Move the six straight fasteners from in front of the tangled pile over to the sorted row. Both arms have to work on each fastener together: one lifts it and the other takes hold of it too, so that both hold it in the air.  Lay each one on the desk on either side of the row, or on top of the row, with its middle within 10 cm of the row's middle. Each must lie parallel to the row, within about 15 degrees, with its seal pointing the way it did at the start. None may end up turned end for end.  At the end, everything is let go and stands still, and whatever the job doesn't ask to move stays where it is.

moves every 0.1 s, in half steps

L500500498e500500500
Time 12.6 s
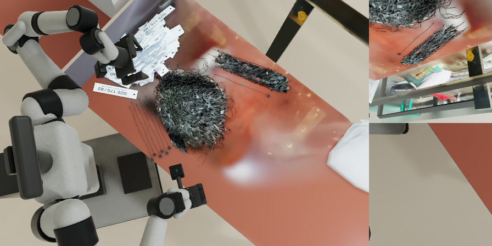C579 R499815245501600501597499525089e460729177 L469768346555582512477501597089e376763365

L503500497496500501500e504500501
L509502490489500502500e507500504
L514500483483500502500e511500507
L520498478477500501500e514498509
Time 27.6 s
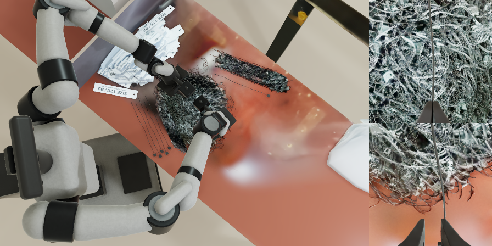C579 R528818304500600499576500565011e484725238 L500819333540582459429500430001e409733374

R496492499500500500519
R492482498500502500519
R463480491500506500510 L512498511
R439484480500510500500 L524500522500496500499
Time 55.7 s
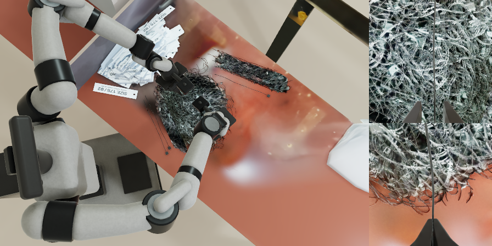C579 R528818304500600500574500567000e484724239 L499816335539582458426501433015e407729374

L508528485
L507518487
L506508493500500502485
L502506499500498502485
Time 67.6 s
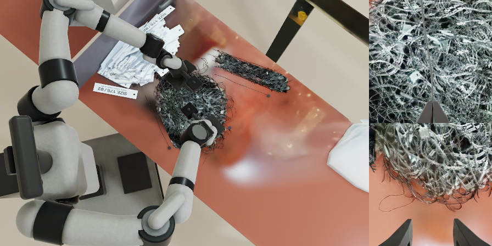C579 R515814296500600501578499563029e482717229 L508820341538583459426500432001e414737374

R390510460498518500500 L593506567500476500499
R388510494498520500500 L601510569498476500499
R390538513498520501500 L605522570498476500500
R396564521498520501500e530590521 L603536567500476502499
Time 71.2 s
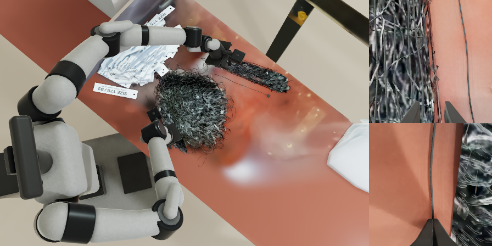C579 R483843297503600500590498544000e486744233 L543834366548583472451499413022e440758362

R488494497 L480414497502504499512
R488478497 L460414487502510499500
R499446498499496504500 L436438477502512500500
R518416502500494500500 L423456476502510500500
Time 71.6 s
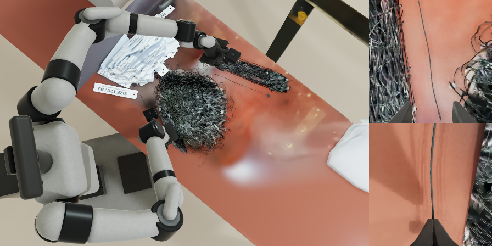C579 R481838296499600499588501547000e486739232 L535818360548582468444500417028e430748369

R562410508501488496500 L415476468501510502500
R586414518503482497500 L410488464501510502500
R614434521501478494500 L409494460501512502500
R625452519501480494500 L411494459500512500500
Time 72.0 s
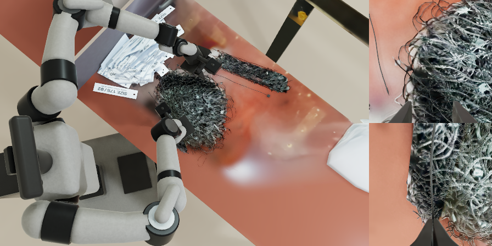C579 R497824299499600499582501557000e484724232 L518814350544582464436500423028e417739374

R624466521501478496500e496484507 L415492459500512500500
R617472525500476498500 L413492459500512500500
R599478523502480499500 L424492464500508500500
R581484521502482500500 L435494470502506500500
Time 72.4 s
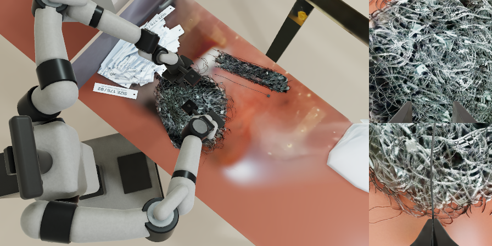C579 R521820302500600499573500569000e484723235 L503813340541582460430500429028e408730374

R556488517500486500500 L453496481502506500500
R540490515500492500500 L466496486
R514494511502494500500 L484496498
R504496509 L494500501
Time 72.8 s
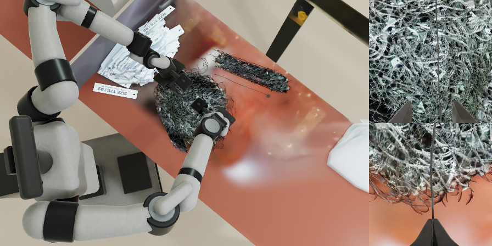C579 R528819304500600499570501572000e484725238 L497813337540582459428500430028e405727374

R501496506
R501496506
R501494504
R501494504
R501494504
R501496504
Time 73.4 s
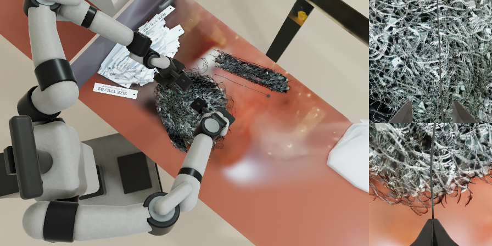C579 R527819304500600499569500572000e484725237 L497813337540582459428500430028e405727374

hold
hold
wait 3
L502510490500498500487
L505520481500494500487
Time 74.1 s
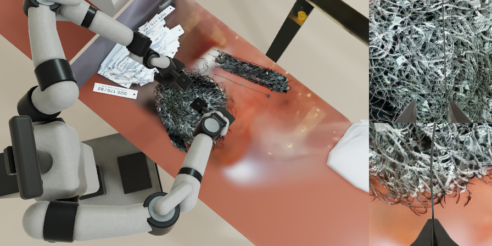C579 R527818305500600500569500572000e484725238 L498813338542582461430502429019e405727374

L506530473498494501493
L504536464495496503500
L504528474
L503520486
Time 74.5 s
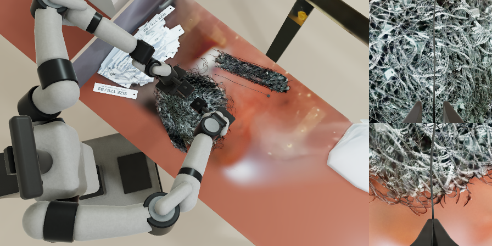C579 R527818305500600500569500572000e484725238 L499818333543582461431501427015e408732374

L503512497500498502485
L501508496500498502485
L499506498
L499506498
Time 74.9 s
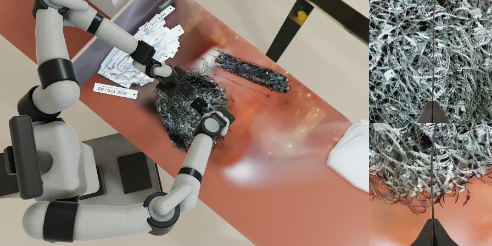C579 R528818305501600500569500572000e484725238 L500818333543582461432501427000e408733374

L499506498
L499504498
L498504500
L498504500
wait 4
R500500500500500500514
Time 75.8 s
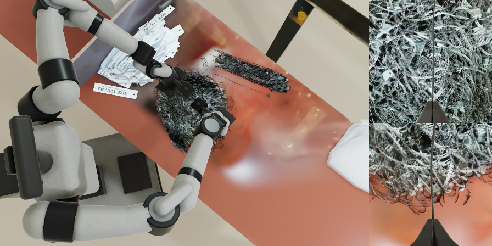C579 R528818304501600500569500572002e484725237 L499819333542582461432501427000e409733374

R500500500500500500512
R500500500498500500508
L502496499
L502496499
L502496499
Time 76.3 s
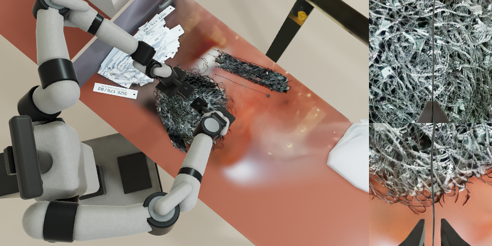C579 R528818305501600500569500573011e484725238 L499819333542582462432500427000e409734375

R500498498500500500519
R500492498500500500519
R502478492500500500510 L515500508500498500500
R498468489 L529500517500494500500
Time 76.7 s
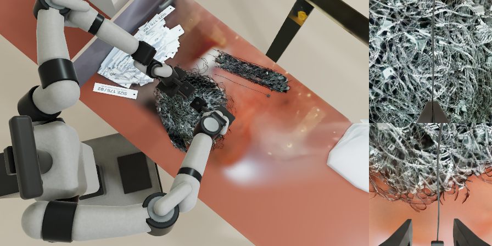C579 R527816304501600499568500573028e484723237 L500820334542582462433500426000e410735374

R500464473 L558500534500488500500
R501466459 L576500543500486500500
R502472449 L599506552500482500500
R503476445 L608510554500478502500
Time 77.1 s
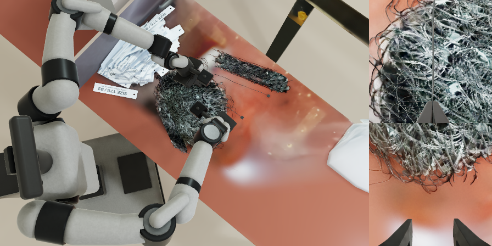C579 R527809298501600500568500573028e482717230 L517821346546583469443500418000e418742373

R499484442 L611526553500478502500
R499486442 L608538546498480500500
R499488451 L588550535498482500500
R500490457 L572550527500484500500
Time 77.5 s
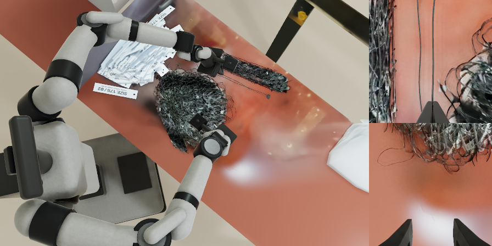C579 R527806287501600499568500573028e480713223 L537828358551583477457501410000e432754367

R499494471 L548544513500490502500
R499496479 L533532508498494501500
R498498489 L518514502
R499500496 L508502500
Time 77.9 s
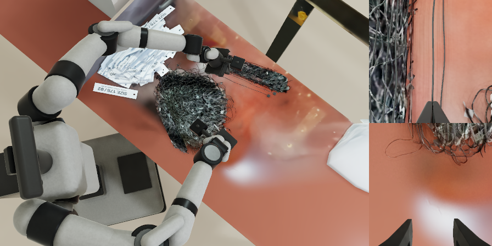C579 R527805284501600499569500573028e479712220 L542834360551584479462500408000e439758362

hold
L502498499
L504496499
hold
hold
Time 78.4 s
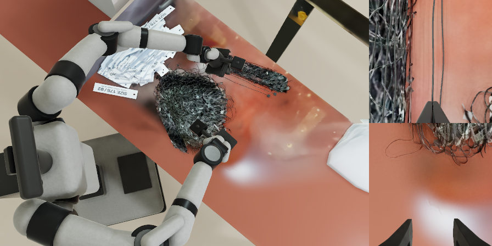C579 R526805284501600500569500573028e479712220 L542834359551583478461500408000e439759362

hold
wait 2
L500512502
L501522502
L499530504
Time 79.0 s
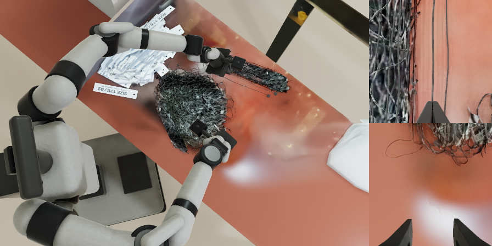C579 R526805284501600500569500573028e479712220 L543836360551583479461501408000e440760361

L498534501
L498526500
L499520498
L500512498
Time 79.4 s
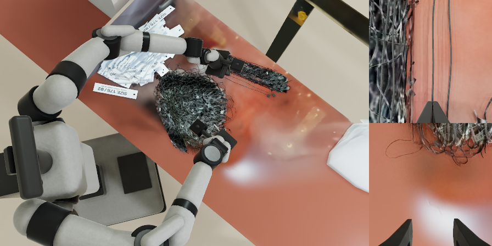C579 R526805284501600500569500573028e479712220 L543840360551583478461500408000e441762360

L498510500
L498506500500500500514
L498504500500500500509
L498504501500500500505
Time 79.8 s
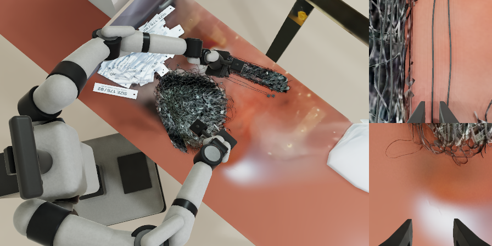C579 R526805284501600500569500573028e479712220 L543841360551583478461500408010e441762360

hold
L498504501
hold
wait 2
L500484500
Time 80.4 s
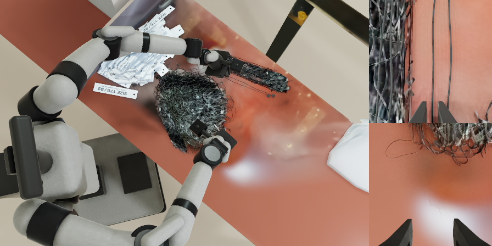C579 R526805284501600500569500573028e479712220 L543841360551583478461500408008e440762360

L498468500
L484436496500500500522
L468412505502500500522
L435408507504498501512
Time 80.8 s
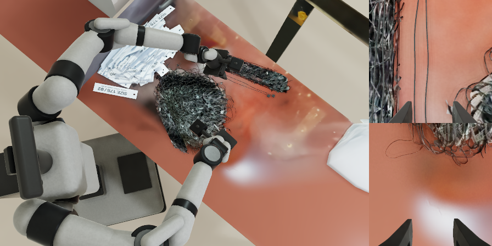C579 R526805284501600500569500573028e479712220 L539828356552582476459498409028e434755365

L406414505
L396440504
L404460508505498503500
L427480505
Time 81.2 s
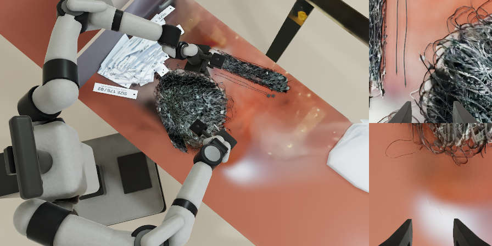C579 R526805284501600500569500573028e479712220 L522815355551583478460500408029e420743373

L448486502
L475492502
L487498501
L495502503
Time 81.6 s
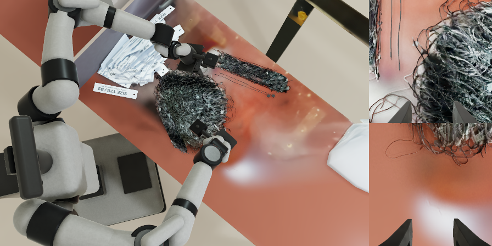C579 R526805284501600500569500573028e479712220 L518813355551583478460500409029e416739374

L495502503
L496502501
L496502501
L498502501
hold
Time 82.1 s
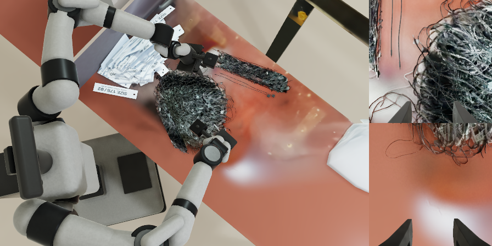C579 R526805284501600500569500573028e479712220 L517814355551583478460500408029e416739374

hold
hold
hold
hold
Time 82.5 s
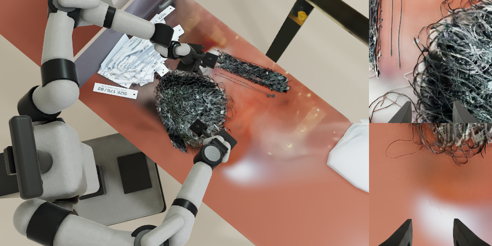C579 R526805284501600500569500573028e479712220 L517814355551583478460500408029e416739374

hold
hold
hold
hold
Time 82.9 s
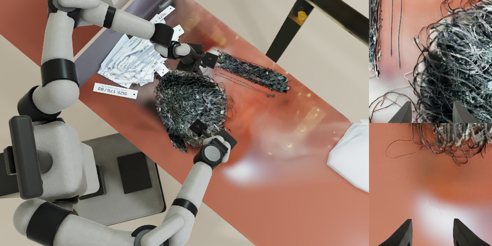C579 R526805284501600500569500573028e479712220 L517814355551583478460500408029e416739374

hold
hold
hold
hold
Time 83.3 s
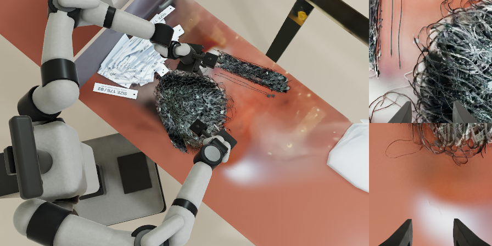C579 R526805284501600500569500573028e479712220 L517814355551583478460500408029e416739374

done
